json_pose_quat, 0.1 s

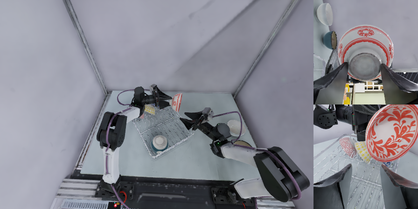R 341 -63 238, 59 78 22, 80 -60 1, 42. L 443 21 253, 22 -97 3, 2 3 100, 50. Camera -83 70 830, 65 3 -76, 4 -100 -1
{"right": {"position": [0.341, -0.063, 0.238], "rotation": [0.346, -0.558, -0.282, -0.699], "gripper": 0.042}, "left": {"position": [0.443, 0.021, 0.253], "rotation": [0.713, 0.691, 0.089, 0.070], "gripper": 0.050}}

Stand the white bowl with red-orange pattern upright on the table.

{"right": {"position": [0.341, -0.064, 0.236], "rotation": [0.345, -0.562, -0.279, -0.699], "gripper": 0.043}, "left": {"position": [0.442, 0.020, 0.255], "rotation": [0.713, 0.692, 0.088, 0.071], "gripper": 0.010}}
